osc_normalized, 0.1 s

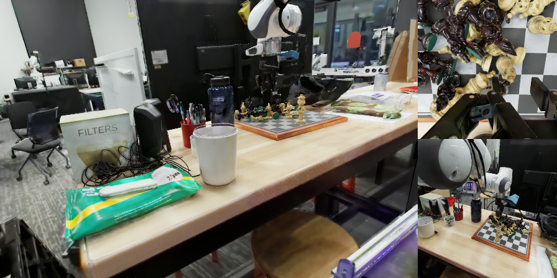R 611 -99 110, -1 1 -100, -100 4 1, 41. Camera -71 589 262, 82 -47 -31, -52 -85 -8

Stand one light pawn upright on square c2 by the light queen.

[0.003, -0.004, -0.051, 0.001, -0.004, -0.004, 0.05]
